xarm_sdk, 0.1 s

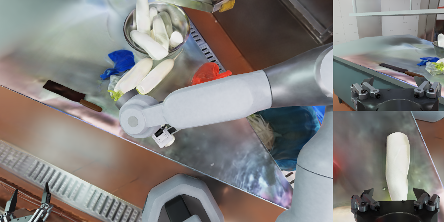R 469 -96 119, 23 -10 -97, -21 96 -15, 89. L 420 330 197, 93 -26 -27, -27 -96 1, 90. Camera 282 -60 770, 27 -14 -95, -47 -88 0
right.set_servo_cartesian([469.0, -96.4, 118.7, -171.0, 11.3, -165.7])
right.set_gripper_position(841)
left.set_servo_cartesian([420.0, 329.9, 196.7, 177.0, -74.4, -12.6])
left.set_gripper_position(850)

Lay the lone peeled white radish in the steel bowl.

right.set_servo_cartesian([474.8, -87.2, 117.0, -171.4, 11.0, -165.2])
right.set_gripper_position(850)
